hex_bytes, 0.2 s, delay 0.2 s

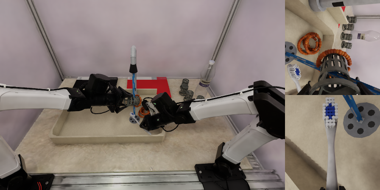R 16 555 405, -65 72 24, 71 46 53, 12. L -60 464 485, 71 50 50, 41 -86 28, 57. Camera 638, 2 66 75, 100 -2 0

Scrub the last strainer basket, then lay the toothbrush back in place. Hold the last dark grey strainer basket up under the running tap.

7F18047FF7FB7F5801FFF800800800800800800D16
